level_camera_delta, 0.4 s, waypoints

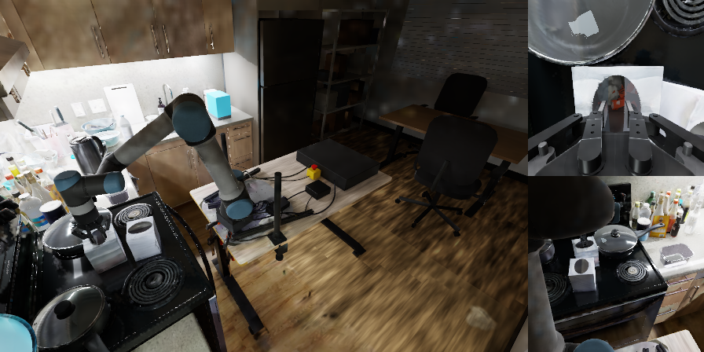R -663 755 670, -1 100 0, 80 1 60, 26. Camera 885, 0 56 83, 100 0 0

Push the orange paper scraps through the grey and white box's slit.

R500501500500500500485
